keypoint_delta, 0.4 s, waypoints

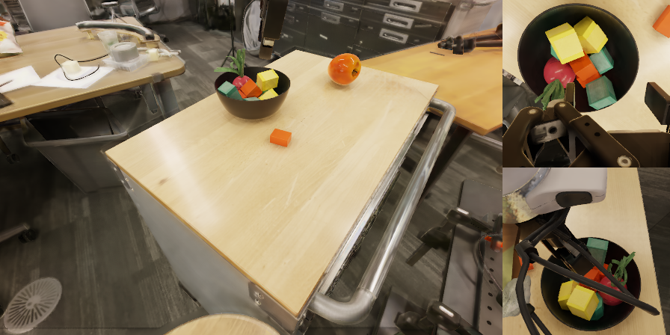R 21 161 488, -17 98 8, 2 9 -100, 70. Camera 313, -2 70 71, 100 2 0

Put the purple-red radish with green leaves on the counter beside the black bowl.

R460499557506506485529500496
